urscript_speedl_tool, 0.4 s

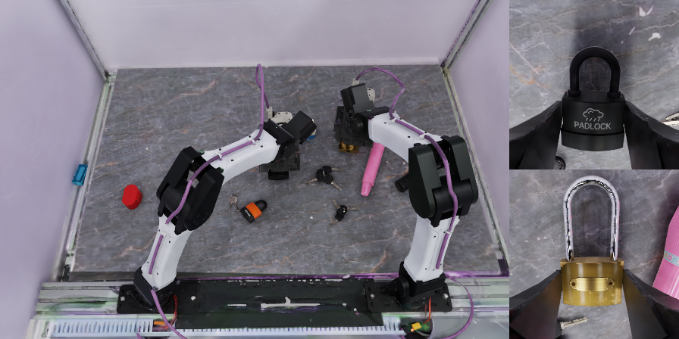R 246 937 595, 10 85 53, 98 0 -17, 57. L 35 941 513, -4 89 45, 100 3 4, 56. Camera 979, -3 88 47, 100 3 0

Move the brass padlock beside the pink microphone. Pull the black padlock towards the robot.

speedl(in_tool([-0.007, 0.000, 0.011, 0.00, 0.00, 0.00]), a=5) # right
rq_move(137) # right
speedl(in_tool([-0.005, 0.000, 0.010, 0.00, -0.01, 0.00]), a=5) # left
rq_move(140) # left
